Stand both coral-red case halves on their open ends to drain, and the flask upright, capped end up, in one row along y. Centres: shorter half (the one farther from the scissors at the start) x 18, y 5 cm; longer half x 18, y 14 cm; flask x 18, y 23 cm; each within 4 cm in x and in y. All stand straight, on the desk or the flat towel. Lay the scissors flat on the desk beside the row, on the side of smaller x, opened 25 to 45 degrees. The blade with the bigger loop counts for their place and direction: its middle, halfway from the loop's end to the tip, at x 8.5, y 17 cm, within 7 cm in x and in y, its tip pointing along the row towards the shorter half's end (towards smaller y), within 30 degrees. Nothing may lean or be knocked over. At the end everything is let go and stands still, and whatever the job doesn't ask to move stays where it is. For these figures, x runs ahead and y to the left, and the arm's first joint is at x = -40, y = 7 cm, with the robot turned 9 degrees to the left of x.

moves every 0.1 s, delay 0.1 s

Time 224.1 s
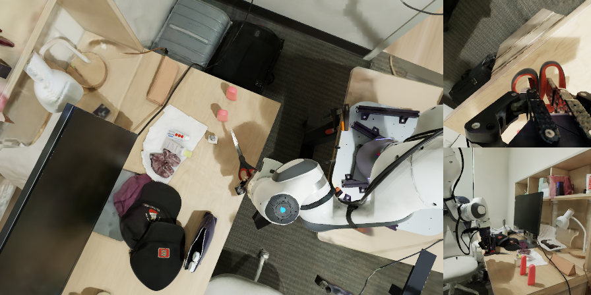C587 R525731240492598516407499464020e616590248

R482529557486534496490
R477529544487524497490
R475529534489517498490
R479524519492510499490
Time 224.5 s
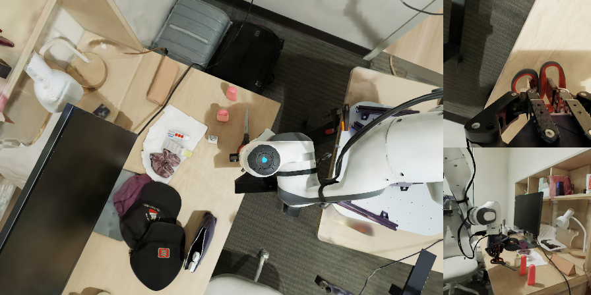C587 R523738257499600506400499498020e609593251

R484519509494505499490
R489512501496502500490
R492505498496500500490
R494501497497500500490
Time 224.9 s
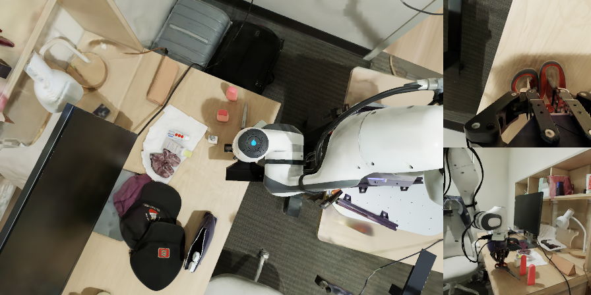C587 R520744262500600503400500505020e602596253

R495499497497500500490
R495498497497500500490
R496499497497500500490
R497499497
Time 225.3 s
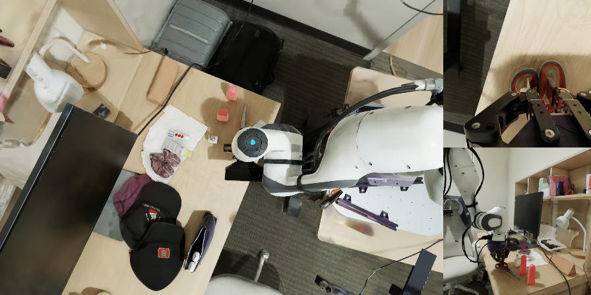C587 R519744262500600502400500505020e601597253

R499500498
hold
hold
hold
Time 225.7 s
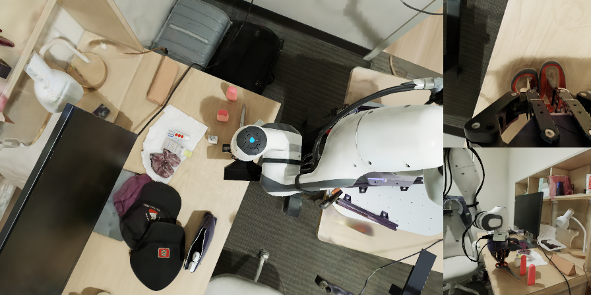C587 R518744261499600500400499505020e601597254

hold
R501502500
R501505500
R500509500
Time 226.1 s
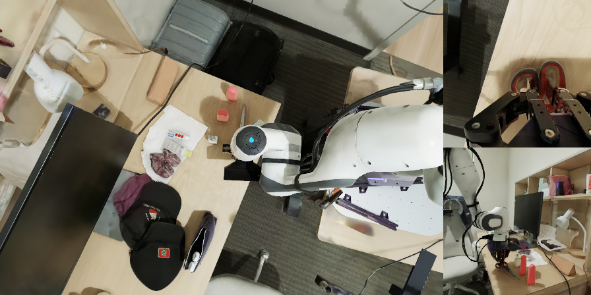C587 R518744261500600500400500505020e601597254

R500512500
R499513500
R498513501
R497511501
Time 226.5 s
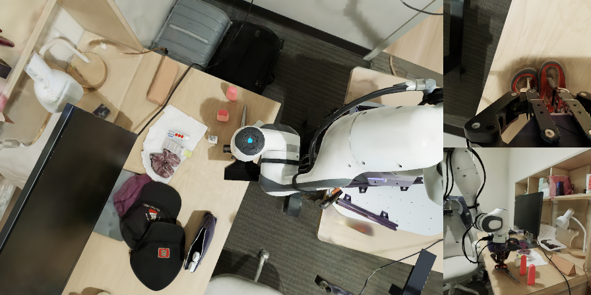C587 R519747261502600500400502505020e599598254

R496509501
R496506501
R496503501
R496502501
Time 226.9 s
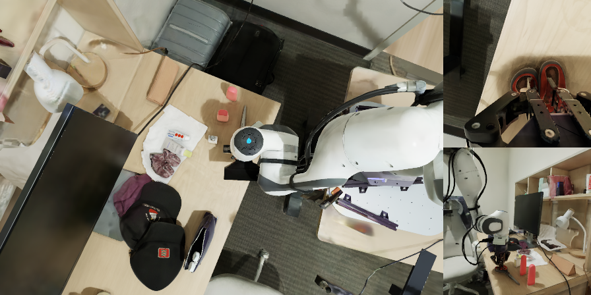C587 R519750261502600500400502505020e597599254

R496501500
R498501500
hold
hold
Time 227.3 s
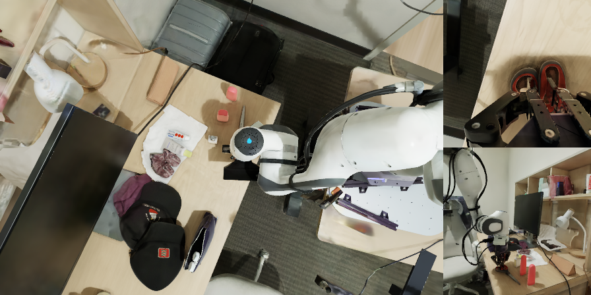C587 R518750261500600500400500505020e597600254

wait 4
R502500500
R502500500
R502500500
R502500500
R502501500500500500540
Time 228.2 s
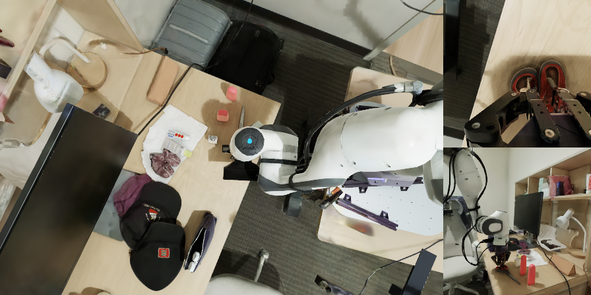C587 R518750261500600500400500505020e597600254

R502501500500500500540
R502502500500500499540
R500503500500500500540
R499503500500500500539
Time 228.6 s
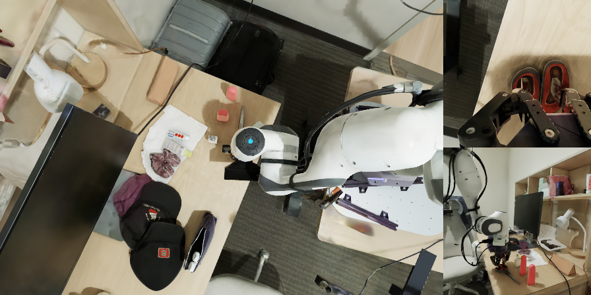C587 R519751261500600500400500505041e597600254

R498504500500500500530
R498504500500500500521
R497503500500500500513
R497503500
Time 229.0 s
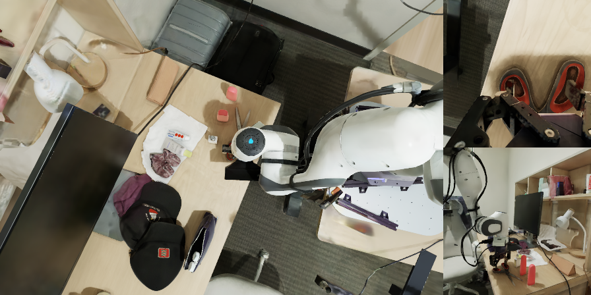C587 R519751261500600500400500505074e596600254

R496502500
R496502500
R496502500
R497502500
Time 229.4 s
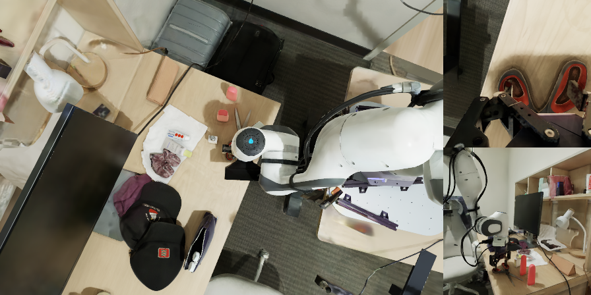C587 R519751261500600500400500505076e596600254

R497501500
R497501500
R497500500
R497500500
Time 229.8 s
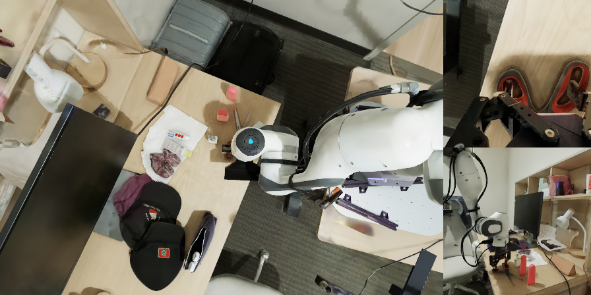C587 R519752261500600500400500505076e596600254

hold
hold
hold
hold
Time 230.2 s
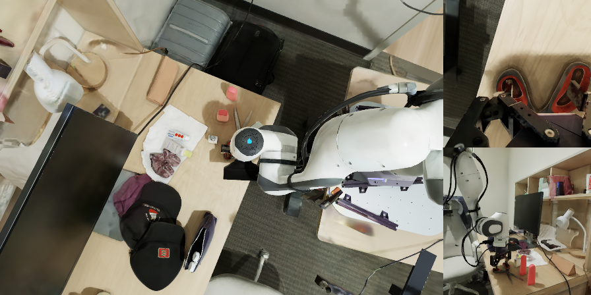C587 R518752261500600500400500505076e595601254

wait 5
R502496500
R502493500
R502483500
R502473500
R502456500
R503443500
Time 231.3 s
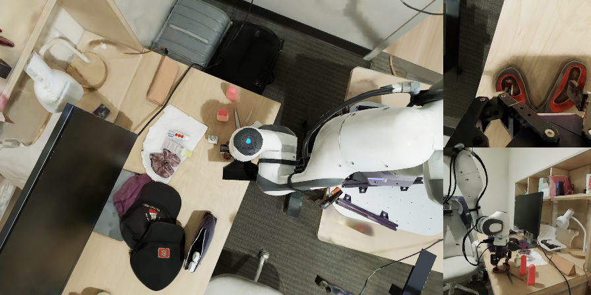C587 R517749261500600500400500505076e597599254

R505435500
R506432501
R508441502
R508450503
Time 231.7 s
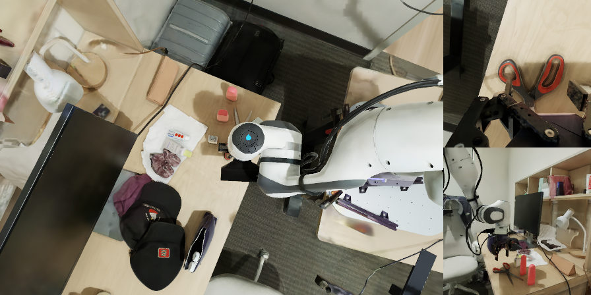C587 R516733260500600499400500505076e607594253

R508466503
R508478504
R507489505
R507495505
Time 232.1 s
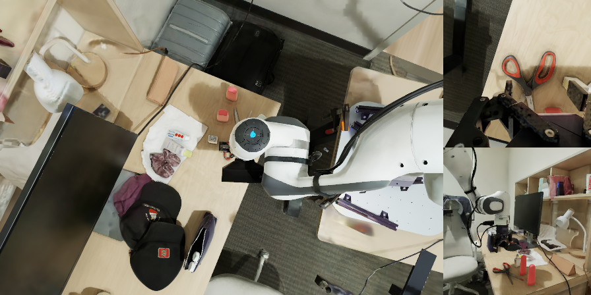C587 R517723260500600498400500505076e614590253

R506497505
R506497505
R506497505
R506497505
R505497505
R505497503
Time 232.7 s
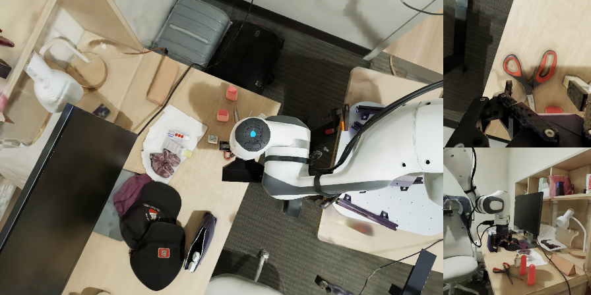C587 R517722260500600499400500505076e615590253

R504498501
R504499500
R503500499
hold
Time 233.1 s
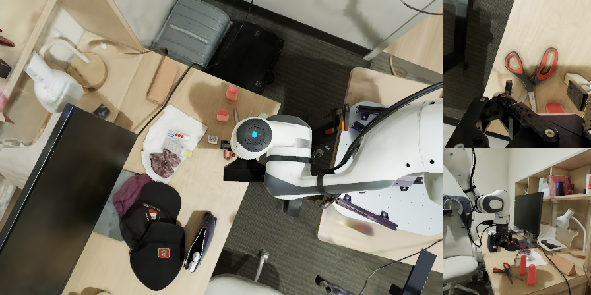C587 R518722261500600500400500505076e616590253

hold
hold
hold
R498501501
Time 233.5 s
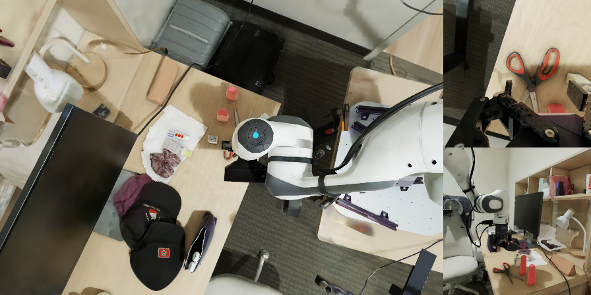C587 R519722261501600500400501505076e617590253

R498501501
R498501501
R498501500
R498501500
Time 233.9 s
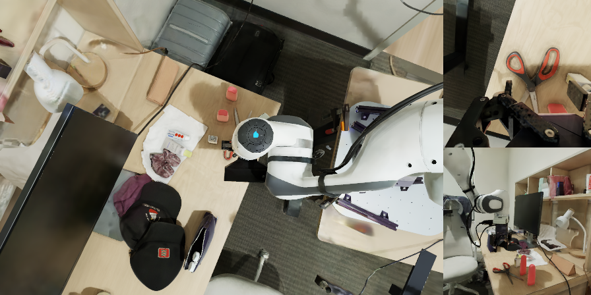C587 R519722261501600500400501505076e617590253

R498501500
R498501500
R498501500
hold
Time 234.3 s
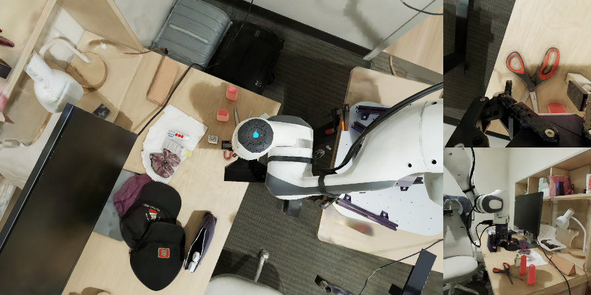C587 R519722261501600500400501505076e617590253

R498501500
hold
hold
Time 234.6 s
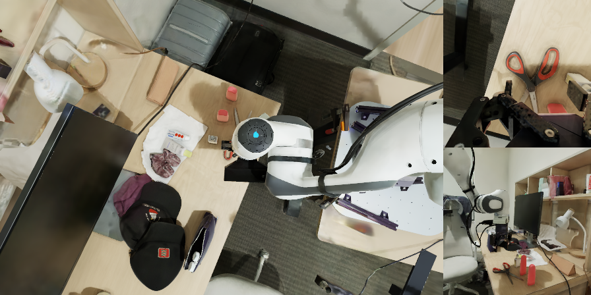C587 R519722261500600500400500505076e617590253

done
